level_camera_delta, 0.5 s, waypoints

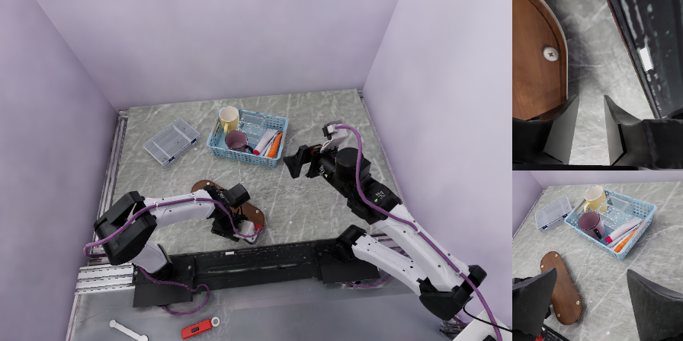R 116 649 399, -51 26 82, 85 30 43, 88. L -119 917 252, 19 97 -17, -39 -9 -92, 34. Camera 940, -1 88 47, 100 2 0

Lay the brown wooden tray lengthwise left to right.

R500500500 L525494526507493496499
